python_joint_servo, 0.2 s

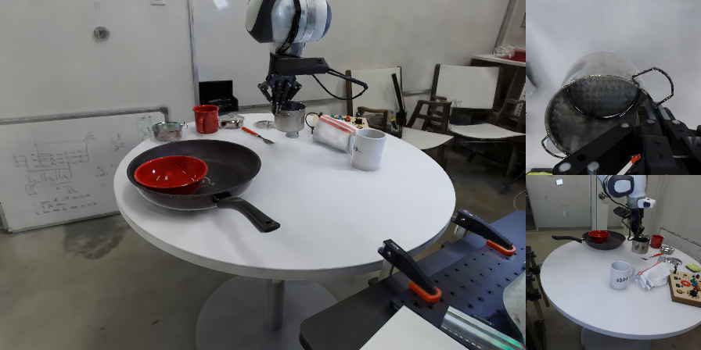R joints 14 41 -20 -95 19 144 -7, 730 -41 130, 18 -2 -98, 12 99 1, 4. Camera -36 470 399, 76 -46 -46, -51 -86 2
arm.servo_j([0.243, 0.721, -0.341, -1.656, 0.338, 2.519, -0.127])
arm.gripper.move(0.004)

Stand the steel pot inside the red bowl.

arm.servo_j([0.342, 0.644, -0.365, -1.746, 0.301, 2.517, -0.023])
arm.gripper.move(0.000)
